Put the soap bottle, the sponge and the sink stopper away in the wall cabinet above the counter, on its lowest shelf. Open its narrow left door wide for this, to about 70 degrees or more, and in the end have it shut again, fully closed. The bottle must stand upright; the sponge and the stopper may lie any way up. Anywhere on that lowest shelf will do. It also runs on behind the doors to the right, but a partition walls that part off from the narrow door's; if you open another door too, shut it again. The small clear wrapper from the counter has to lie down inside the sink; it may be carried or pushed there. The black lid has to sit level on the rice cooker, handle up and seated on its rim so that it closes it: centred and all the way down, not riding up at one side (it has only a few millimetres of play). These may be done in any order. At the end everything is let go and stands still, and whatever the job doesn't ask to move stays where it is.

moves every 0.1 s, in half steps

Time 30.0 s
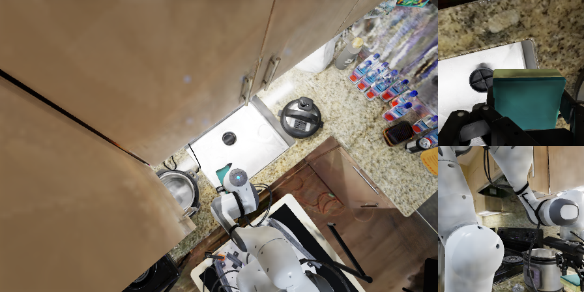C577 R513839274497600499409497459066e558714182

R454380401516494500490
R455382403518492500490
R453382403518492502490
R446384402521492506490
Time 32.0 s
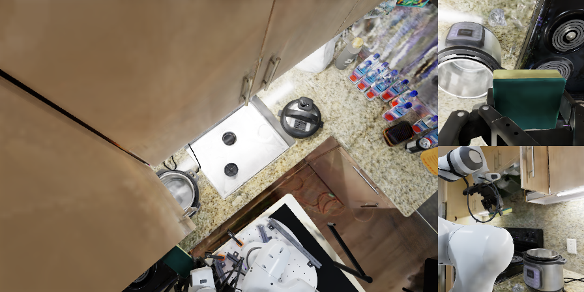C577 R471769200467589530433500425066e600753144

R475482491
R477484493
R477484493
R479486494
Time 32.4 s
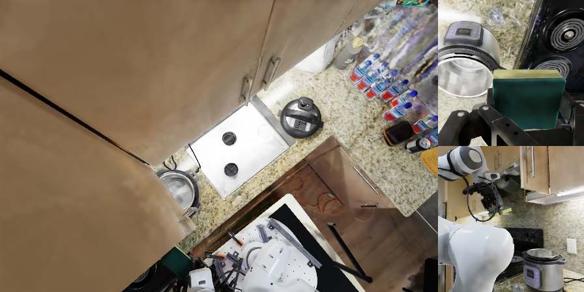C577 R470768200467589530433500425066e600752145

R483490496
R490496501
R496498502
R501500506
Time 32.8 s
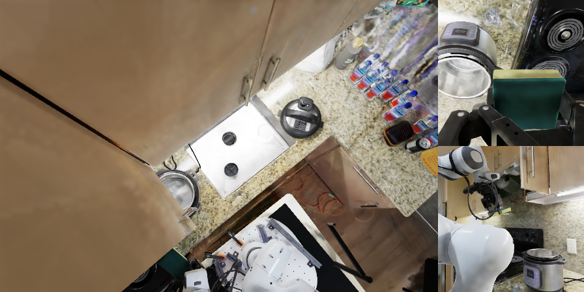C577 R468767199468590528433499426066e598749146

R505498506
R505500506
R506500503
R506500503
R506500503
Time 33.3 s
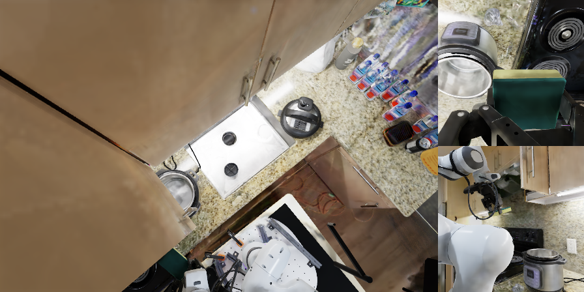C577 R468767199468590529433499426066e597748145

R506500503
R504500504
R504502504
R504504502
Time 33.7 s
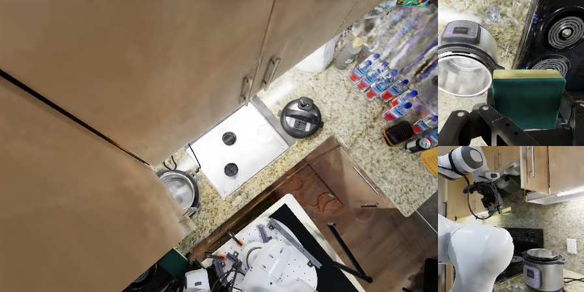C577 R468766199467590529433499426066e598749145

R502506502
R502504502
R502504502
hold
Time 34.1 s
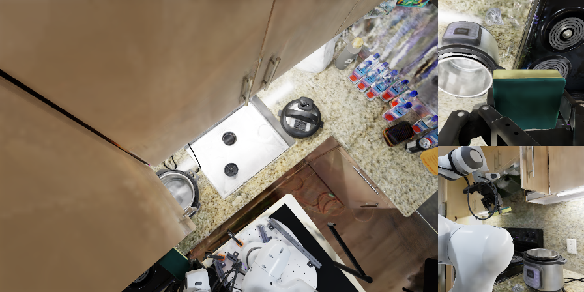C577 R468767199468590529433500426066e598749145

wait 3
R498494502e501494506
R498480500e505484522
R498458502504500500490e507468543
R496430502e510448573
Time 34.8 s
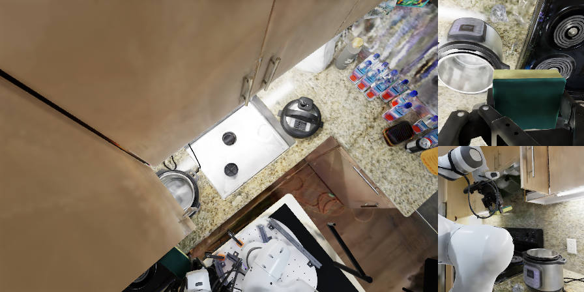C577 R469766201468589532432502426066e598750145

R489404505502502502490e510426606
R479386512500506502490e501404635
R467376528500510502490e486390657
R451370546502514504490e463382667
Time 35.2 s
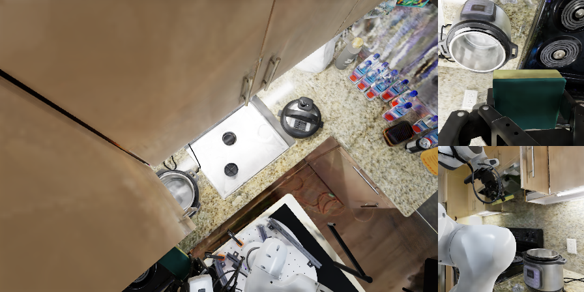C577 R470748206466585541430506429066e601741160

R435366564505520506490e439382670
R418368578507524509490e416386665
R405372585507530511490e397394653
R395378587510532515490e383406636
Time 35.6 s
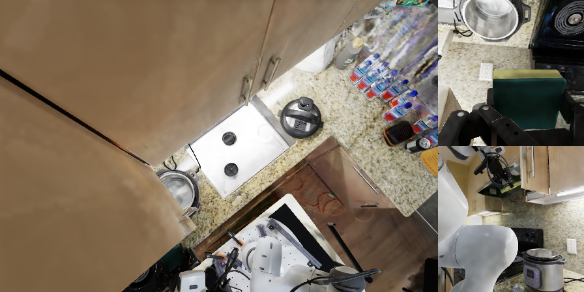C577 R463729219466579551422507438066e595729181

R391386583512534517490e375418617
R390396573514534518490e372432595
R396408560512532519490e376444573
R407420547512528519490e387456553
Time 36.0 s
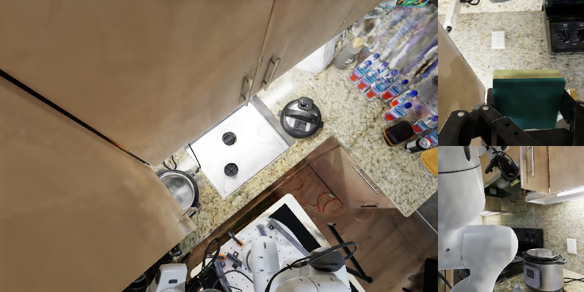C577 R452715231467571562414505450066e583720195

R421436531510524515490e404466537
R442454517505518511490e426476523
R460474503501512506490e447484514
R473486497498506504490
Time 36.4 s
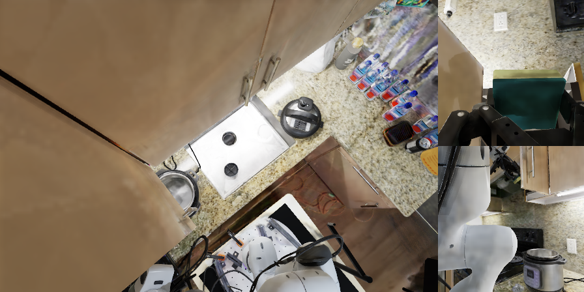C577 R444707236469565569409502458066e573717199

R481492494
R483496494
R485498492
R485500492
